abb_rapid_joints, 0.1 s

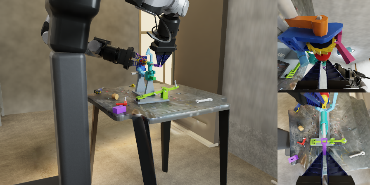R joints -48 -60 45 -107 -84 68 -129, 352 -117 192, 2 50 -87, 100 -5 -1, 11. L joints 12 32 -30 -115 37 3 14, 354 61 188, 81 -54 -23, 27 -2 96, 16. Camera -218 -1180 325, 39 90 -22, 92 -40 0
T_ROB_R: MoveAbsJ [-47.8,-60.3,44.8,-107.4,-84.4,68.3,-129.3], vmax, fine, tool0;
T_ROB_R: g_MoveTo 11.3;
T_ROB_L: MoveAbsJ [12.2,32.0,-30.1,-115.3,37.5,3.3,14.2], vmax, fine, tool0;
T_ROB_L: g_MoveTo 16.2;

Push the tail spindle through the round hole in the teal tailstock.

T_ROB_R: MoveAbsJ [-48.3,-59.6,45.1,-107.4,-83.9,68.7,-128.7], vmax, fine, tool0;
T_ROB_R: g_MoveTo 0.0;
T_ROB_L: g_MoveTo 0.0;
